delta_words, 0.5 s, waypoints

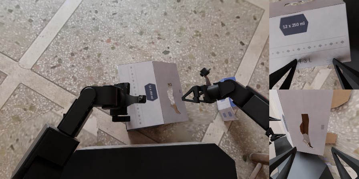R 266 807 159, -70 71 -11, 70 71 11, 97. L -2 778 127, 36 93 1, 1 1 -100, 99. Camera 950, 3 97 24, 100 -4 0

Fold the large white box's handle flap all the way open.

R left 4 down 12 near 2 tipnear 1 cw 2 tipleft 7 open 3 L left 7 down 6 near 4 tipnear 1 tipleft 1 open 1
